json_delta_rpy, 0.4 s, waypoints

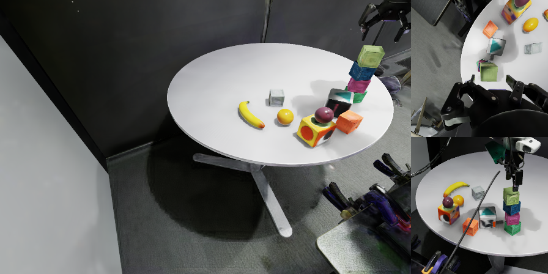R 534 -248 242, -1 0 -100, 72 69 -1, 88. Camera 147 537 533, 66 -24 -71, -42 -90 -8

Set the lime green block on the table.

{"arm": {"position": {"x": 3.5, "y": -2.0, "z": -49.0}, "rotation": {"roll": 0.0, "pitch": 0.1, "yaw": 0.0}}}
